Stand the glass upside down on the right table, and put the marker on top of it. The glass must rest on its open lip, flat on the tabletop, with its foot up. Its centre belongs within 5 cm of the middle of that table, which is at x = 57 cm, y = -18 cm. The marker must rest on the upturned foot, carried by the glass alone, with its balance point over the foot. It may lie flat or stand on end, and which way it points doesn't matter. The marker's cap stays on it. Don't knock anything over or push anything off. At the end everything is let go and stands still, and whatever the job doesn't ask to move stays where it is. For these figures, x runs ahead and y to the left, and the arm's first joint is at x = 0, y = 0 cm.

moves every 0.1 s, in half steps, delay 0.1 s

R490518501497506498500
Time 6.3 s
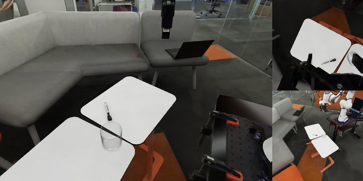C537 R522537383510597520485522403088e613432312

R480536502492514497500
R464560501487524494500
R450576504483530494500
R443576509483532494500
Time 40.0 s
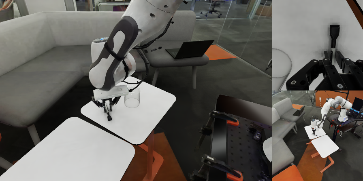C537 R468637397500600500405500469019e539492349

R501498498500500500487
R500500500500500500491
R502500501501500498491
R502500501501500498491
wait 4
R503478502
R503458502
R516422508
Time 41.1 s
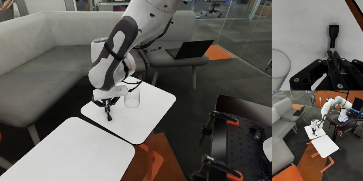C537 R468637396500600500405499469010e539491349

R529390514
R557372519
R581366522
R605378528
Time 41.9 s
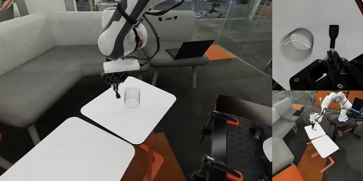C537 R481611411499600501405499470010e550472351

R591478510
R575494505
R559504499
R549506498
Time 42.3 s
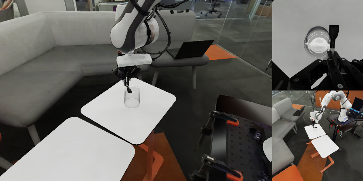C537 R491611415500600500405500470010e554468353

R538504496
R531502496
R521504492
R515506491
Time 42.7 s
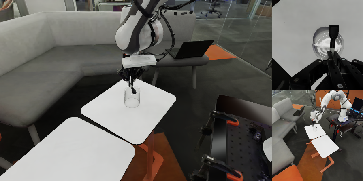C537 R496612416501600500405501469010e555468354

R510510488
R507516488
R507516488
R508512491
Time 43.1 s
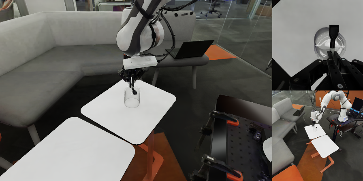C537 R496614416501600500405501469010e555468354

R507506493
R507500493
R507500493
R507500493
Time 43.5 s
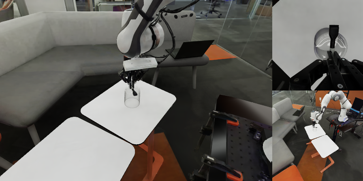C537 R496615416501600500405501469010e555469355

R508498491
R508498491
R508498491
R505498492
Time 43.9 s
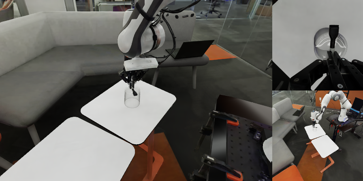C537 R497615416500600500405500469010e555469355

R504498493
hold
hold
hold
